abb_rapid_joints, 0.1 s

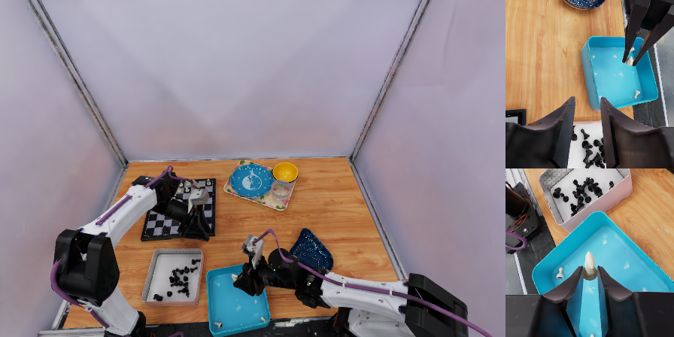R joints 59 67 23 19 -12 19, 131 9 116, 27 87 -41, 82 -44 -38, 17. L joints -14 98 78 -70 63 68, 256 104 183, -21 -87 -44, -94 5 34, 30. Camera -108 -16 886, 67 -4 -74, -4 -100 1
T_ROB_R: MoveAbsJ [59.4,66.8,23.1,18.9,-11.9,19.5], vmax, fine, tool0;
T_ROB_R: g_MoveTo 17.0;
T_ROB_L: MoveAbsJ [-13.6,97.9,78.2,-70.5,63.3,68.2], vmax, fine, tool0;
T_ROB_L: g_MoveTo 30.0;

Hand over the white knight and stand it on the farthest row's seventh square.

T_ROB_R: MoveAbsJ [55.6,71.9,21.7,33.7,-20.1,16.0], vmax, fine, tool0;
T_ROB_R: g_MoveTo 11.6;
T_ROB_L: MoveAbsJ [-21.8,95.9,73.2,-75.3,72.1,77.6], vmax, fine, tool0;
T_ROB_L: g_MoveTo 30.3;
